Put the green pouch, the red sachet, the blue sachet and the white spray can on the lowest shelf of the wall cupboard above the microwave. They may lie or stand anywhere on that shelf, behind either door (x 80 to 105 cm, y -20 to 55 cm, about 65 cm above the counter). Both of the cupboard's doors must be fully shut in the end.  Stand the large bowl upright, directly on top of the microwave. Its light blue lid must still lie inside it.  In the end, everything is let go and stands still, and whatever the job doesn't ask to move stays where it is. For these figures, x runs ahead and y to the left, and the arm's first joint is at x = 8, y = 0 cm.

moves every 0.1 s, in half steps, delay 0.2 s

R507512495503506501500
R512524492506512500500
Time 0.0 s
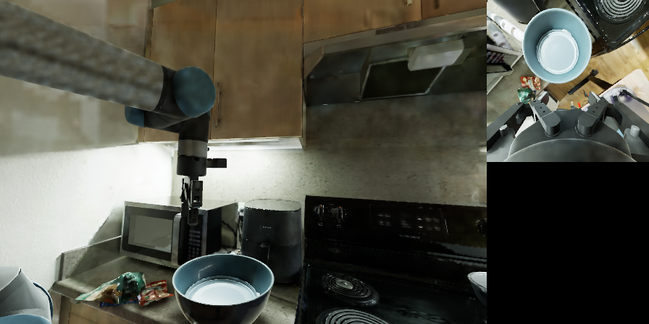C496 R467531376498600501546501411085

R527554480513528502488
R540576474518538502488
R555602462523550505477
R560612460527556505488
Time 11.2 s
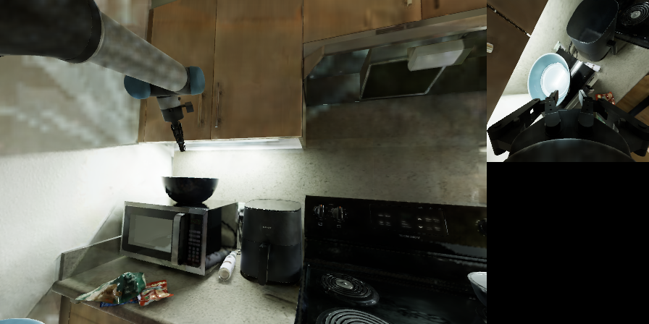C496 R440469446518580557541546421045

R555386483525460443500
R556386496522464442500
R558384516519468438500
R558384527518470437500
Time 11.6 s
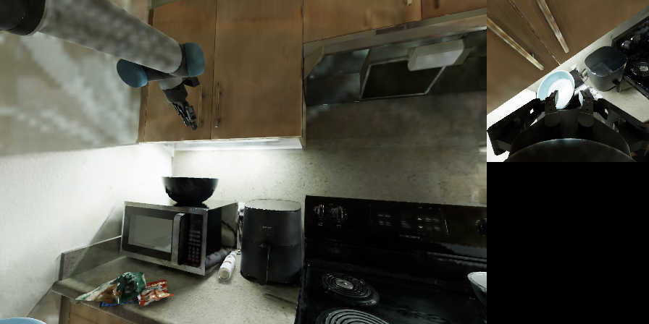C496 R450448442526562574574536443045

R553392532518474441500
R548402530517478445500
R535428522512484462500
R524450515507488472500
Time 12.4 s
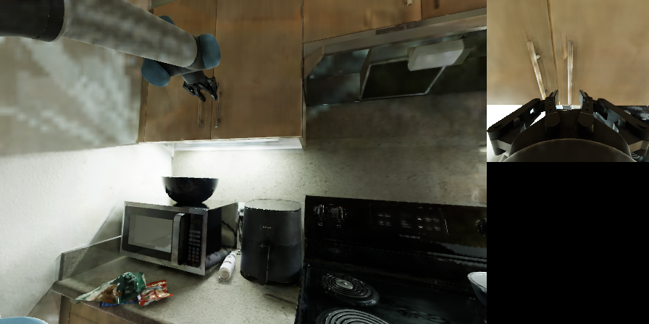C496 R463422449533534588594500465045

hold
hold
R505510507
R507520514
R517536538500500500490
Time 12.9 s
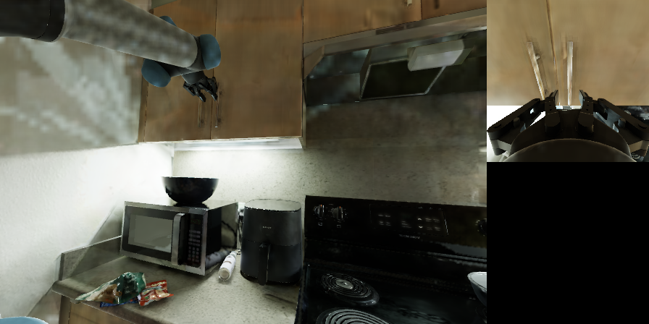C496 R463422449533534588594500465045

R526546557500500500490
R526542563500500500477
R521530556498500501486
R514518542498500501488
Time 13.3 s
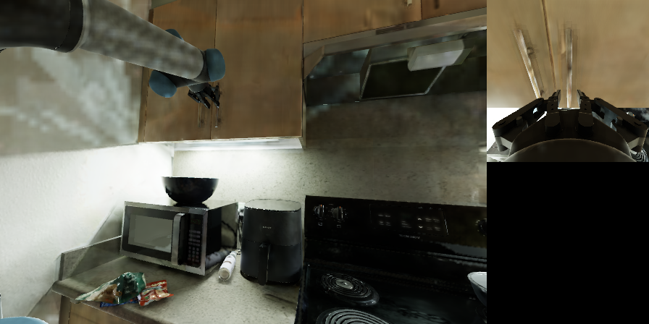C496 R467429457533534588594500465035

R511514532
R505508515500500500478
R503502508500500500478
R498498501502500499479
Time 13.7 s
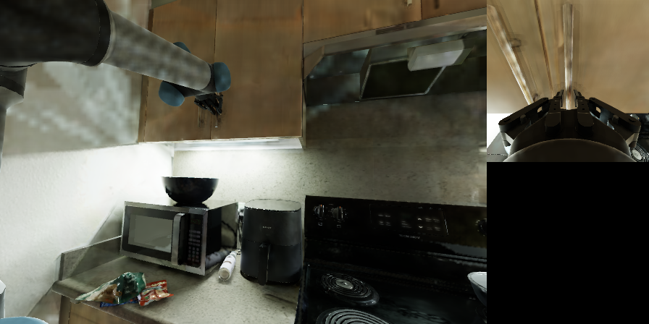C496 R470432464532535588594500465021

R497500497502500499488
R497500499500500500488
R500500500500500500488
R500500500
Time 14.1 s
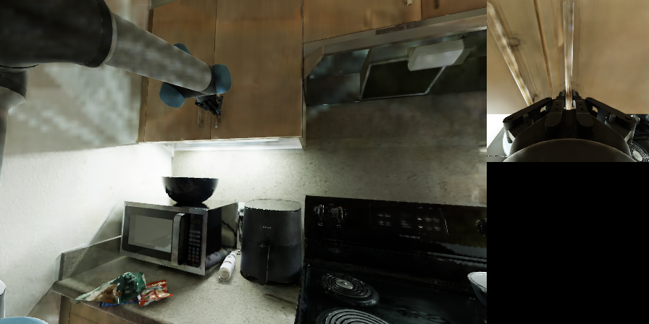C496 R470432463533534588594500465012

hold
hold
hold
hold
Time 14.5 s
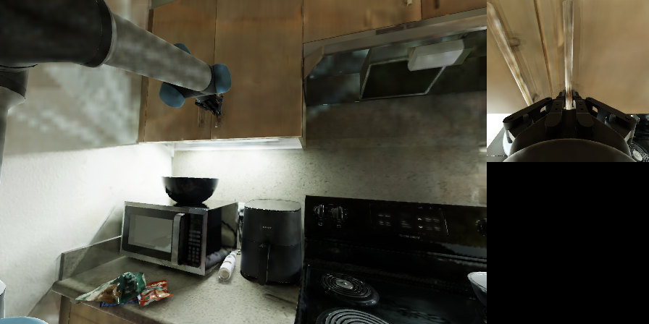C496 R470432463533534588594500465012

R497500484
R492500471500498500490
R489500455500496500490
R489500451500494500490
R491500444500494500490
R491500444500494500490
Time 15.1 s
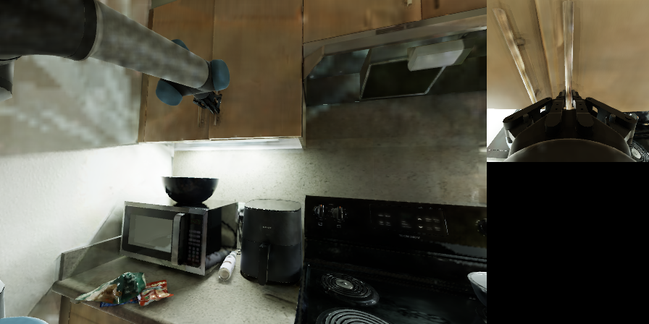C496 R468432457531534589594500467012

R493500443500494500490
R496500444
R498500446500494500490
R500500445
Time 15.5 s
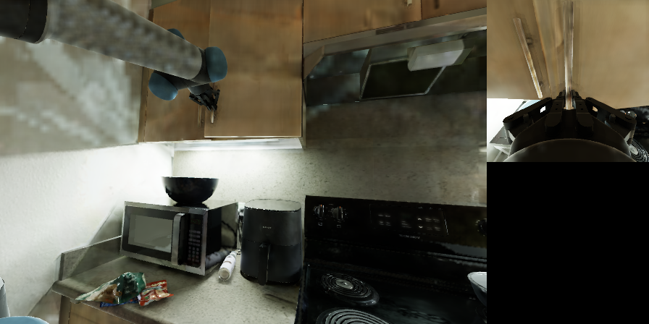C496 R467432447527534590596500471012

R502500444497494499490
R504502444497496499490
R504502444500494500490
R506500443500496500490
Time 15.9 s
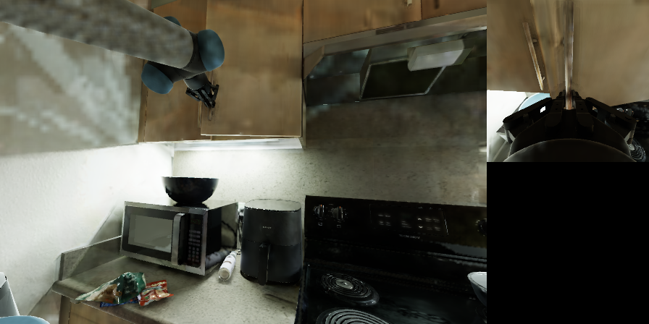C496 R466432437524535591597500474012

R508502444500494500490
R511502445
R510502450500496500490
R511502458500496500490
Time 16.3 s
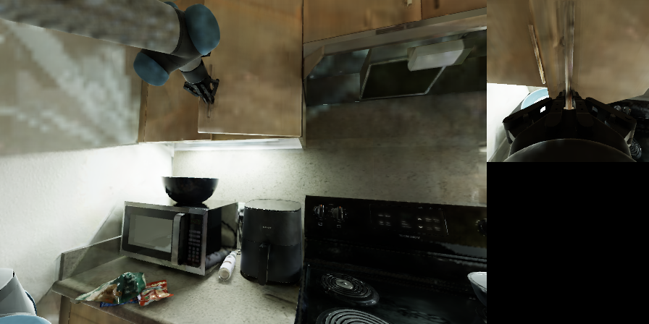C496 R467432427521534592598500478012

R509502476
R505502490
hold
hold
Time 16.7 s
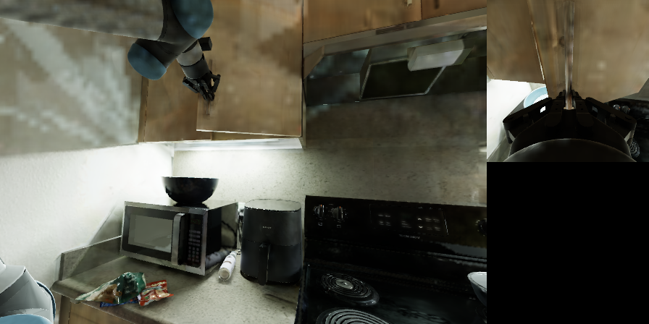C496 R468432421519534592598500480012

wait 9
R504502499498502501514
R504502499498502501513
R503502501498502501513
hold
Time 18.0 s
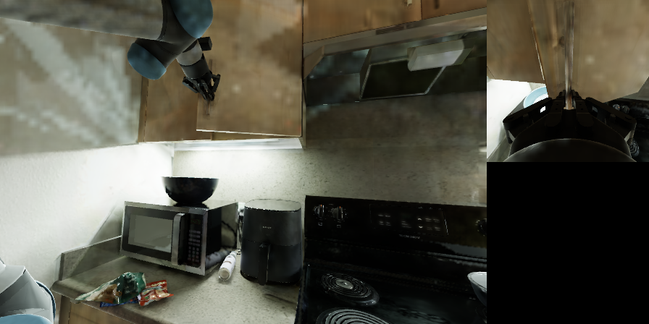C496 R468432421519534592598500479020

hold
hold
hold
hold
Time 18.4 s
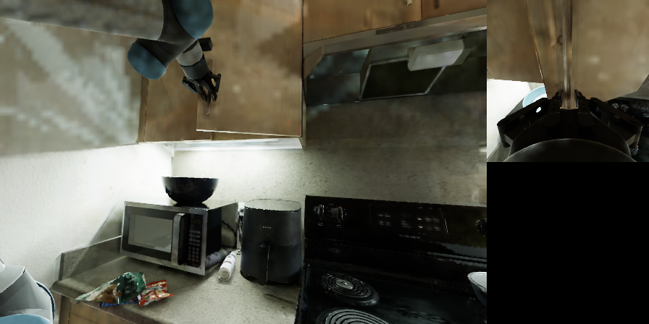C496 R469432421520535592598500479025

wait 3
R495498491500506500506
R492498482500514500506
R481496462502532499520
R472496450500544500515
R462502458500552500526
R457506475498550501514
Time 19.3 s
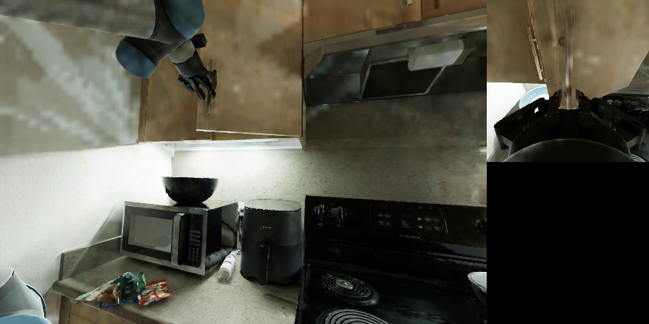C496 R466431416535534587593500463044

R448514497499552503524
R445516506497554503513
R442520516495558504526
R446520516495558504515
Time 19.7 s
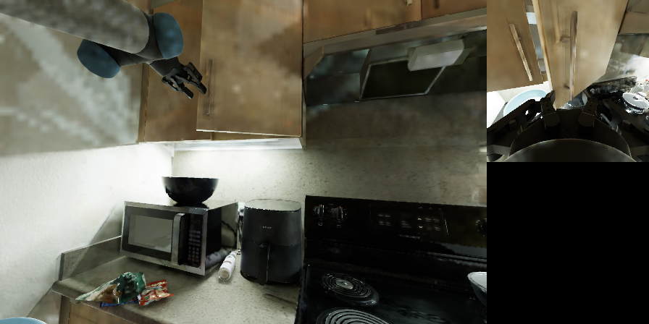C496 R457433413562537570575500434070

R470522536496550506514
R497526554496542508500
R532524557496528508500
R550520546498520507500
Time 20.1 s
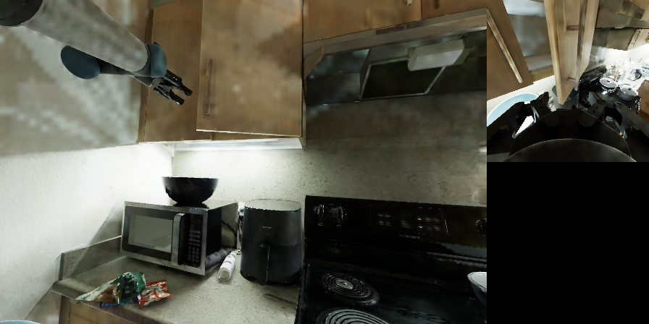C496 R451438419580541545549499413085

R559510524499508503500
R555504511
R545500495
R540500488
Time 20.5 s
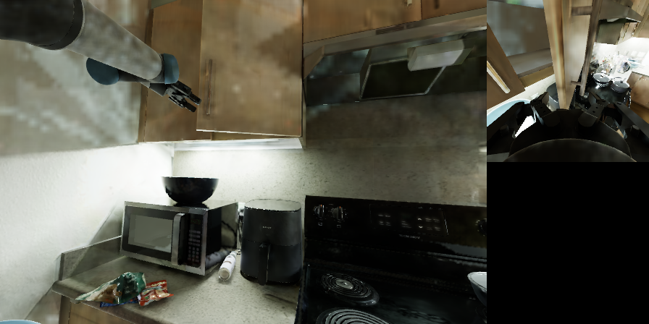C496 R461440425582543537542500409085

R527500480
R517500475500502500500
R507502472
R507502470
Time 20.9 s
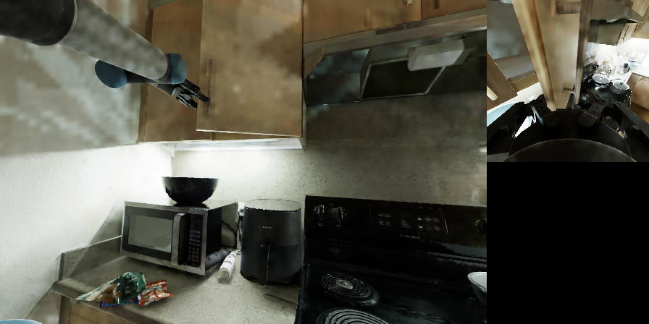C496 R466440423582544537542500409085

R506502468
R506500468501502502500
R507500464501504502500
R508502461
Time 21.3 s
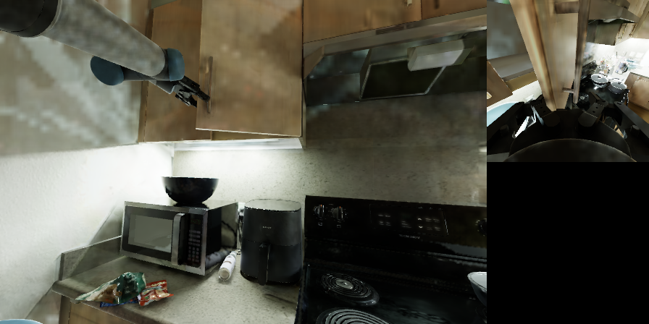C496 R467440417582544537541500409085

R512502454500504500500
R514502449500506500500
R516502444500506500500
R518502441500506500500
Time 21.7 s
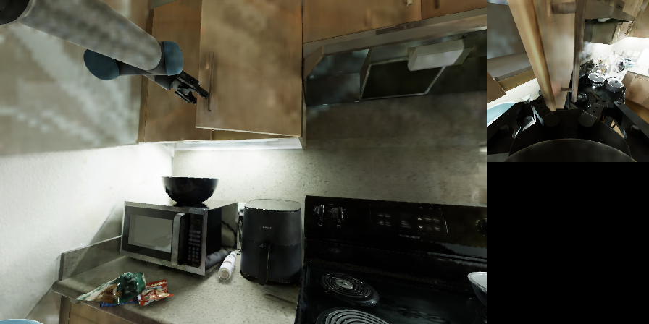C496 R468440410583544534538500408085

R520502440500506500500
R520502440500506500500
R522502442500506500500
R524502441498506501500
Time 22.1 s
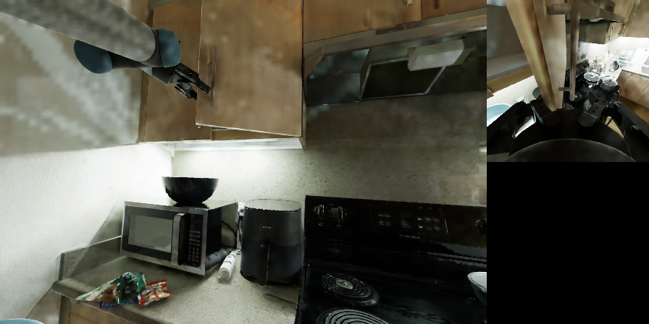C496 R472440399584544531535500406085

R527502442498506501500
R527504444500506500500
R528504446500506500500
R530502445
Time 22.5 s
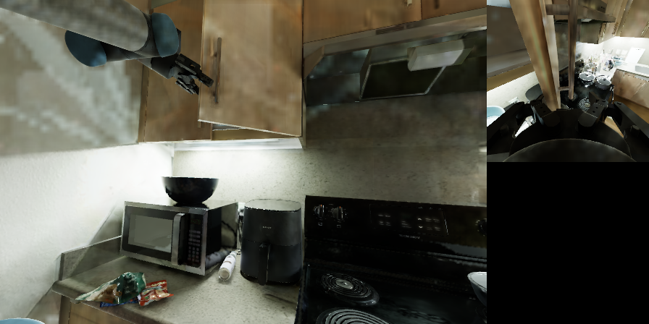C496 R476439389585544528531500405085

R532502447500506500500
R532502447
R534502450499506498500
R536502450499506498500
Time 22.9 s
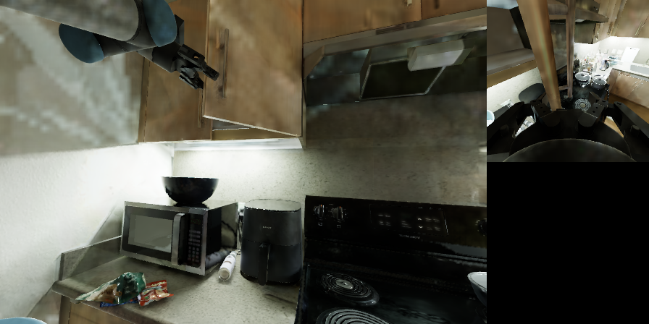C496 R482440379586544525528500404085

R538502451500506500500
R538502451500506500500
R539502455500506500500
R539504459500506500500
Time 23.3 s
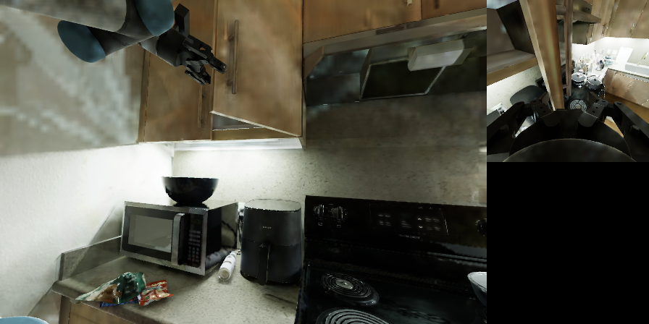C496 R488439370587544522525500403085

R539504461500506500500
R538502464
R537502466500506500500
R535502467
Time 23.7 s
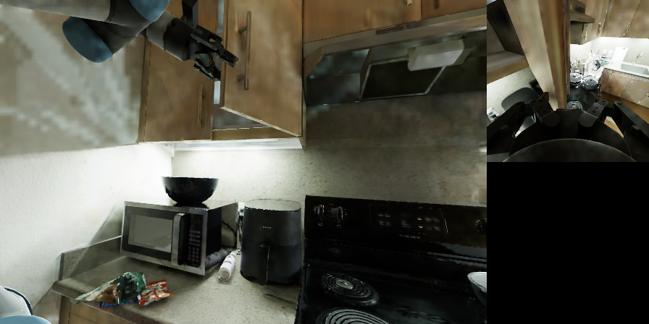C496 R496439363588544519521500402085

R536504469500506500500
R538502470
R534502476500504500500
R528502478
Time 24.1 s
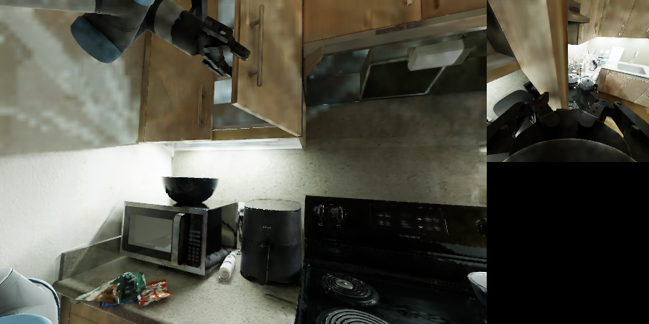C496 R502439358588544516518500402085

R514504487
R506502494
hold
hold
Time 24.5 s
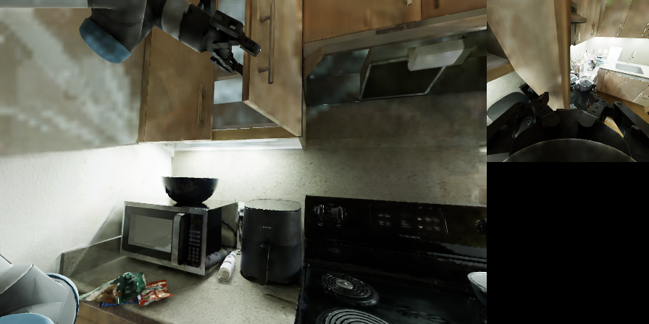C496 R506439355589544516517500402085

hold
R485500501
R472496503
R446492508498500501495
R429488514498500501495
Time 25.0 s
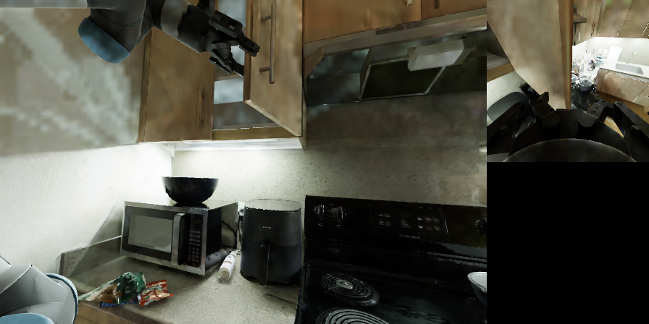C496 R504439355589544516517500401085

R428512529499492503495
R438536542499486503500
R450574564498476505500
R453596580496470506500
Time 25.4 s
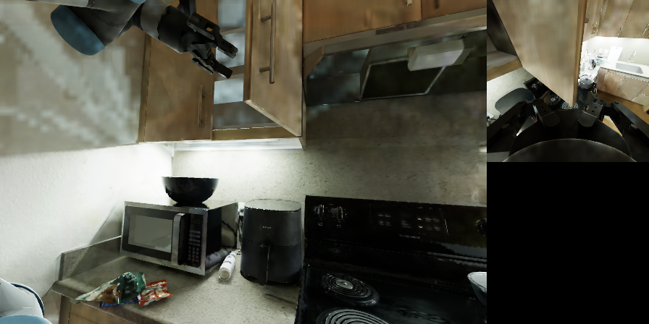C496 R492441360587545519521499402079

R459612588496466508493
R457614589496466508493
R456614587496466508493
R454616588494466508500
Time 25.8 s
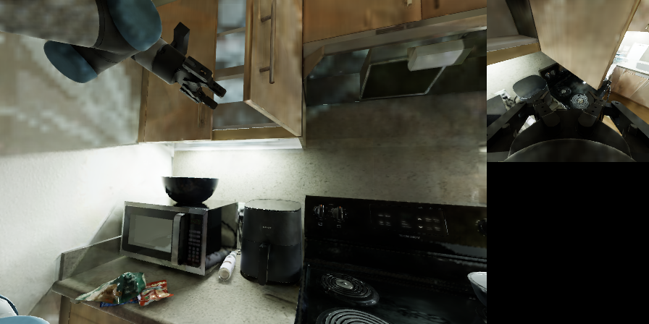C496 R483460375580549534540499408073

R455616590494464508491
R455618590494464508491
R462622587494464508491
R469626583493462509500
